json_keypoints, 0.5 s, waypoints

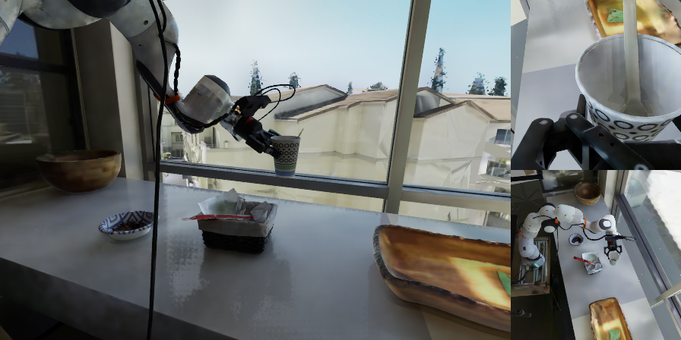R 677 -172 223, 3 -88 -48, -100 1 -9, 78. Camera -7 -470 343, 84 49 -23, 51 -86 1
{"arm": {"points": [673.1, -66.3, 279.7, 725.9, -172.3, 227.1, 628.1, -171.2, 218.3]}}

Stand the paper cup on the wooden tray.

{"arm": {"points": [666.0, -317.3, 243.5, 724.9, -420.2, 191.3, 627.8, -425.7, 183.8]}}
